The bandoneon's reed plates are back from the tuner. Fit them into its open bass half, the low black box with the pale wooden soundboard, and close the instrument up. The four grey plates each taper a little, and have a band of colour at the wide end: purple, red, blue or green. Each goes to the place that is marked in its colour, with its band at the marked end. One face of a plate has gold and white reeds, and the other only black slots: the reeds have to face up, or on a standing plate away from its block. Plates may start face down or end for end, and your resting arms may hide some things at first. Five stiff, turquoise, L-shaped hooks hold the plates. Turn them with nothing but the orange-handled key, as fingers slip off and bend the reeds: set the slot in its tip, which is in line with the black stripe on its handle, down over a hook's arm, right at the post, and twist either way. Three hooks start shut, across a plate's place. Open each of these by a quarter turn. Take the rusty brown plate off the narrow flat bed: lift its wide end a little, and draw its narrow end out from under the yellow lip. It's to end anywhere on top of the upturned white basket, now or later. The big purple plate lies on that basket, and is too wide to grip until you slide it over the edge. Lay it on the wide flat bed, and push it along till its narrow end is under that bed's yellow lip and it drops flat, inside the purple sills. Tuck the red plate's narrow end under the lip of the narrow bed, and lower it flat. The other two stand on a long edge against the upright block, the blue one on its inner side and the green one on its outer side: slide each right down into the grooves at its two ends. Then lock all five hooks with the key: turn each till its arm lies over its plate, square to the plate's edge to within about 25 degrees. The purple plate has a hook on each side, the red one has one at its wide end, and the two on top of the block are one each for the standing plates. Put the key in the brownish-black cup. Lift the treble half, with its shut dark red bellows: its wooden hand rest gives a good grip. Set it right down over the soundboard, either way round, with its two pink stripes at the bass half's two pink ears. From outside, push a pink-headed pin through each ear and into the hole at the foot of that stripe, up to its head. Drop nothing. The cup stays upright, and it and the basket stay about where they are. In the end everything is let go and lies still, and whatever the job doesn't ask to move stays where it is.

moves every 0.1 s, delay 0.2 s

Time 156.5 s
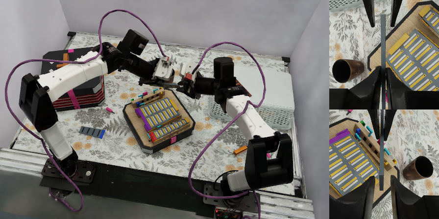C555 R512686409413532539525460588018 L502687411579561504477537410004

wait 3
R504497497 L499500502500499500496
R509495495 L497500504499497501496
R519492490 L489503512491485504496
R526490485 L480506519484473508496
R524491483498498500500 L476506533480462509496
R518493484497497501500 L473508543479456509496
R507495487497496501500 L472516546481456508496
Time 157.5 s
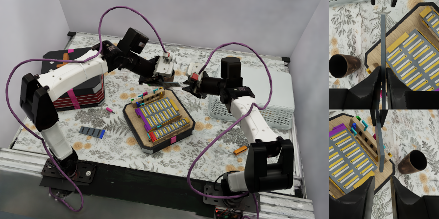C555 R520683408415531542527458586018 L499686415576564512494525403004

R501498490497496501500 L471523542483459507496
R498498492497496501500 L473529534485464506496
R498496494498497501500 L475530529487468505496
R498495495498498501500 L478531523489475504496
R499496496 L480534518491480505496
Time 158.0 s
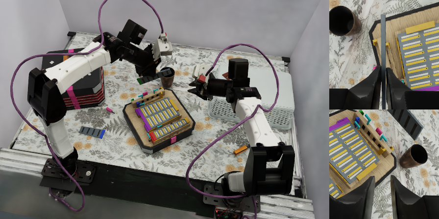C555 R522683406414532540525459588018 L492692428563572529534508406004

R499496497 L483536512493486505496
R499498498 L486536508495489504496
L490530506497493503496
L492523506499494502496
L494513507500496502496
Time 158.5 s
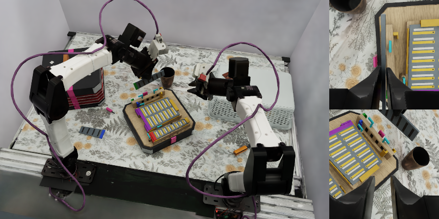C555 R521682405413532538524460589018 L488701430556577531545502411004

L494510507501496502496
L493509506500497502496
L493510506500497502496
L493510505500497502496
L493510504500497502496
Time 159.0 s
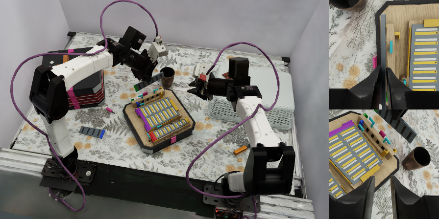C555 R521682405413532538524461589018 L489702431557576532546502411004

L493510503499497502496
L495507502
L498503502
hold
hold
